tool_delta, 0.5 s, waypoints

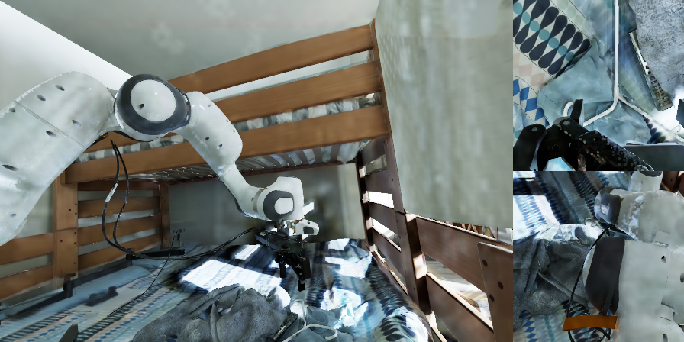R 88 301 706, -6 99 9, -48 -11 87, 88. Camera 503, 1 -11 99, 100 9 0

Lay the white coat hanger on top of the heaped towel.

R491506506500499501500
